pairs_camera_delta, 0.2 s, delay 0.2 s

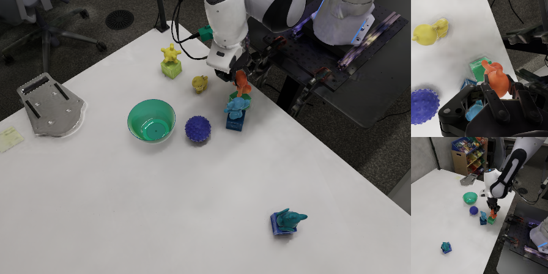R 112 -182 864, 24 35 91, 94 -32 -12, 36. Camera 826, -1 -44 -90

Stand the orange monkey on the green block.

position x=-1 y=+20 z=+15 rotation rx=-0.1 ry=-0.3 rz=+1.7 grip=-36
